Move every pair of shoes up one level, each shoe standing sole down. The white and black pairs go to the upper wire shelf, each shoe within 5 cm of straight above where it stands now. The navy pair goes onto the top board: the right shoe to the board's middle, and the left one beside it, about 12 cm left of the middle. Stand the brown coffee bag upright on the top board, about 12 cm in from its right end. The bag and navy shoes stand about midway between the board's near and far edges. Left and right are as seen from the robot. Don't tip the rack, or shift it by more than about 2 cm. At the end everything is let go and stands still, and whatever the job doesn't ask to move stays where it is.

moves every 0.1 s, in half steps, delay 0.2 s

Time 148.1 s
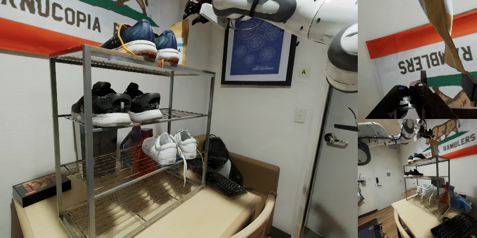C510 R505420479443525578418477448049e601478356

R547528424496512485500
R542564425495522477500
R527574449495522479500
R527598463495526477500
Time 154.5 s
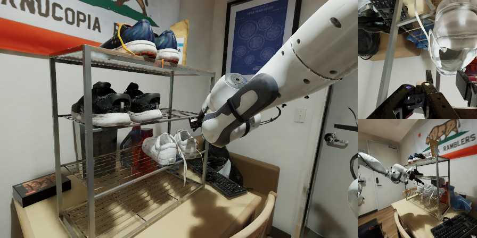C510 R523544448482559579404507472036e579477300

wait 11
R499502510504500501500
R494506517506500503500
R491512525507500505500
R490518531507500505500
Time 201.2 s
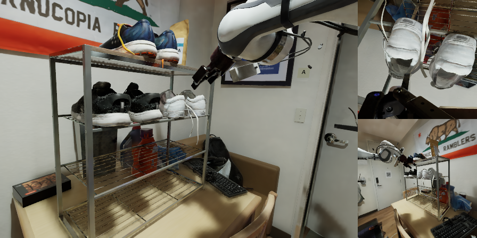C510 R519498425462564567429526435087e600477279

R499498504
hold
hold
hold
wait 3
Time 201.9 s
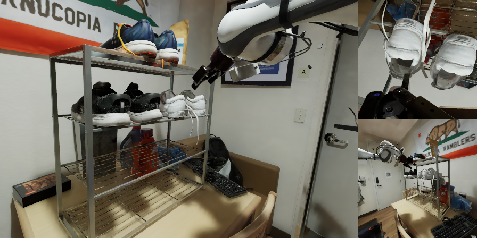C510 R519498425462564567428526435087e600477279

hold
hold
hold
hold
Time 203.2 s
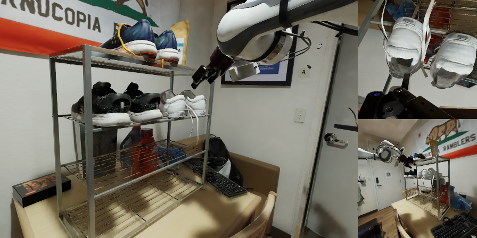C510 R519498425462564567428526435087e600477280

done
